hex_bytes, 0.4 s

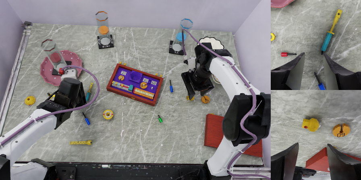R 305 786 326, 0 100 0, 95 0 30, 52. L -206 799 302, -3 76 65, 99 -8 15, 35. Camera 851, 4 92 40, 100 -5 0

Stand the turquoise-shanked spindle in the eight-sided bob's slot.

80D7E07E28067EB00169E82D84A81F6B08C3A14978
